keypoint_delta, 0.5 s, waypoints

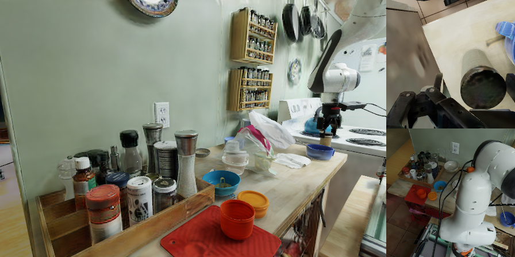R 681 217 914, 3 100 0, -93 3 -36, 79. Camera 303, 0 19 98, 100 -1 0

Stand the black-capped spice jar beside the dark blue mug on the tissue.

R496400498489503498497497502
